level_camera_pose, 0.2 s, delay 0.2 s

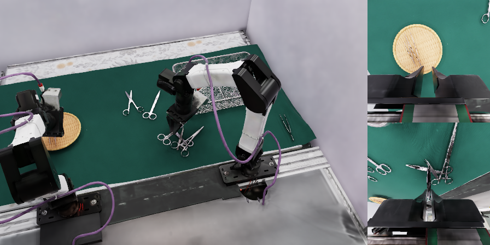R -33 942 712, -7 100 3, 75 7 -66, 10. L -440 925 693, 2 77 64, 100 0 -3, 25. Camera 1008, 0 78 62, 100 0 0
R492735428493600503575507434010 L390731423502577564600500497025

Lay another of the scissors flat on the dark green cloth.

R482734424496600499594504467000 L406732418532565569591500458029
